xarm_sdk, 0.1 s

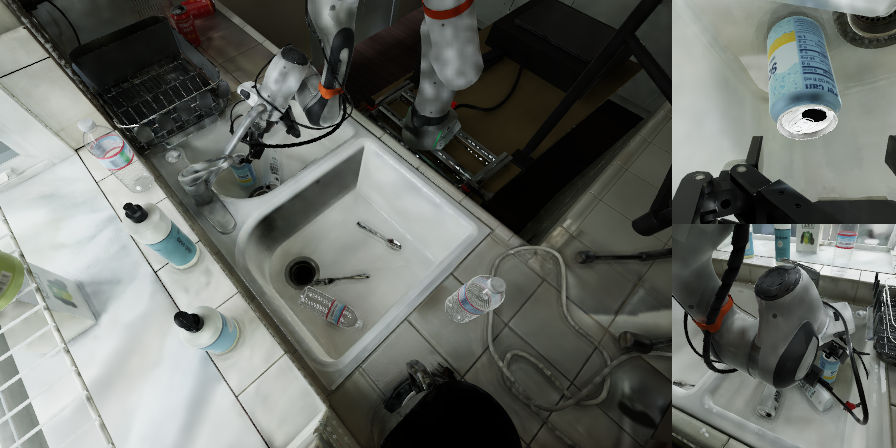R 557 -254 -46, 54 -21 -81, 36 93 0, 88. Camera 737 434 723, -28 -36 -89, -78 62 0
arm.set_servo_cartesian([557.1, -254.1, -45.6, -180.0, 35.4, 158.9])
arm.set_gripper_position(849)

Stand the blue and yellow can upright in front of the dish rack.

arm.set_servo_cartesian([555.3, -261.0, -76.8, -178.5, 32.3, 159.8])
